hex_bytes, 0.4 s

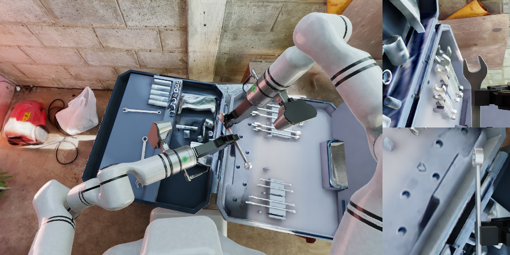R 114 573 207, -34 93 -15, -85 -37 -38, 4. L 125 570 162, 85 37 39, 33 -93 15, 19. Camera 705, 1 94 33, 100 -1 0

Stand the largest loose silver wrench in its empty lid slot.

81366779C87882E686FFF89D7A46238E37C7861B3B
